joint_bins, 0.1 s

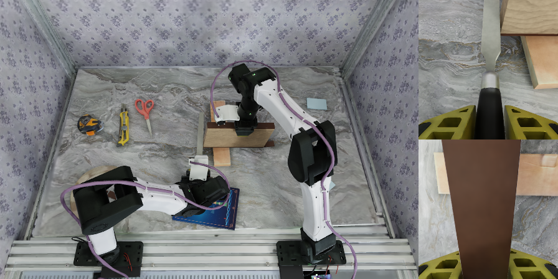R joints 25 122 112 -77 -7 -68, 375 -103 127, -1 12 -99, 100 7 0, 22. L joints -67 103 44 -1 -47 -50, 255 37 46, 81 -1 -58, -2 -100 -2, 20. Camera -144 3 971, 49 0 -87, 0 -100 0

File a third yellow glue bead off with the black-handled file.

128 128 128 128 128 128 0 130 122 121 130 128 129 0
